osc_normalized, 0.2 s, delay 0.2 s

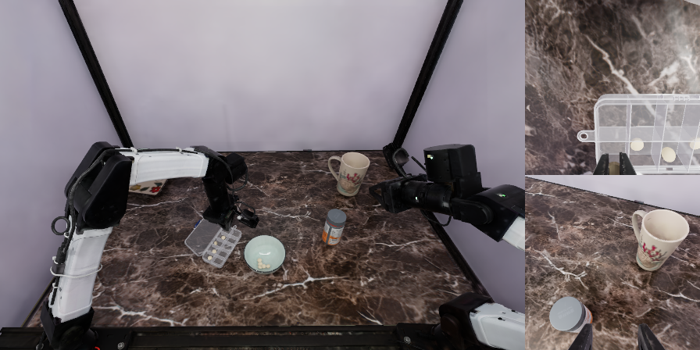R 278 -291 218, 76 31 -57, 37 -93 -1, 37. L 308 112 39, -6 -10 -99, -92 39 1, 10. Camera -176 -1 655, 76 0 -65, 0 -100 -1

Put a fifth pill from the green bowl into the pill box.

[0.015, 0.079, 0.004, -0.011, -0.012, 0.056, 0.22, 0.000, 0.000, 0.000, 0.000, -0.007, -0.002, 0.46]
